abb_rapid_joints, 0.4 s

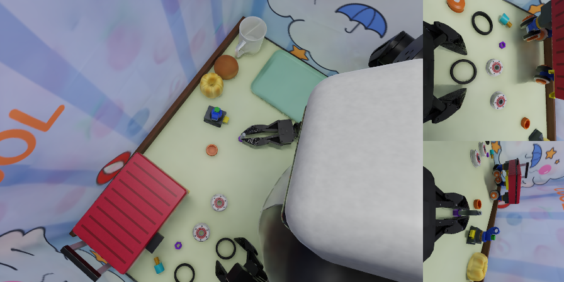R joints 2 -53 79 -78 -14 -59 -31, 214 -137 38, 77 62 -16, 63 -78 1, 13. L joints 80 34 -12 -135 18 7 28, 56 209 20, 59 -5 -81, -10 -100 0, 82. Camera 200 85 871, 12 -17 -98, -82 -58 0
T_ROB_R: MoveAbsJ [2.0,-52.9,79.4,-78.0,-13.6,-58.5,-31.3], vmax, fine, tool0;
T_ROB_R: g_MoveTo 13.5;
T_ROB_L: MoveAbsJ [80.2,33.8,-12.2,-134.8,18.3,6.5,28.3], vmax, fine, tool0;
T_ROB_L: g_MoveTo 81.8;

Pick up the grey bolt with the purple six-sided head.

T_ROB_R: MoveAbsJ [2.0,-52.9,79.4,-77.9,-13.6,-58.6,-31.3], vmax, fine, tool0;
T_ROB_R: g_MoveTo 0.0;
T_ROB_L: MoveAbsJ [78.3,33.2,-12.9,-132.4,18.4,5.9,27.5], vmax, fine, tool0;
T_ROB_L: g_MoveTo 81.7;
